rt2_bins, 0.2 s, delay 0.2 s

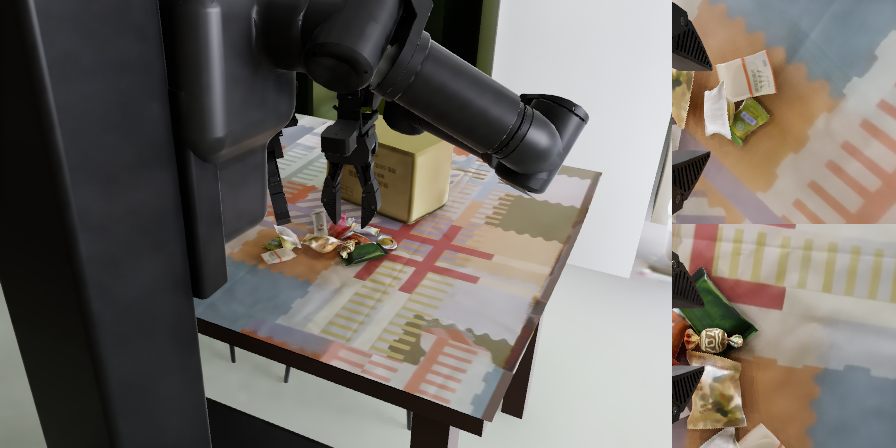R 238 -113 78, 1 0 -100, -16 99 0, 46. L 202 12 76, 11 -14 -98, 79 61 0, 63. Camera -726 -599 656, 77 41 -48, 47 -88 0

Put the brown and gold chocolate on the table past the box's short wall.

0 127 128 127 128 128 128 148 128 128 127 128 129 128 105
